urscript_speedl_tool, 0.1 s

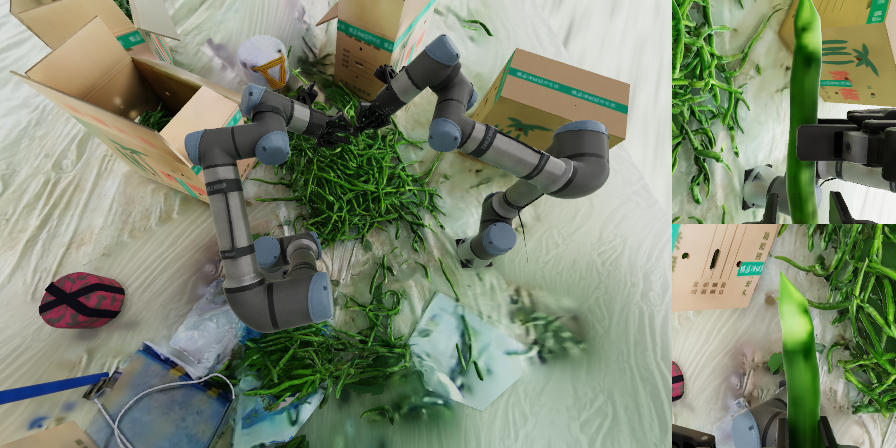R 86 682 592, -61 79 -10, 78 62 13, 18. L 61 668 550, 81 57 14, 56 -82 12, 32. Camera 1208, 2 93 37, 100 -3 0

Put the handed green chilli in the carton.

speedl(in_tool([0.000, 0.000, 0.000, 0.00, 0.00, 0.00]), a=5) # right
rq_move(203) # right
speedl(in_tool([0.001, -0.003, 0.037, 0.00, 0.00, 0.00]), a=5) # left
rq_move(162) # left
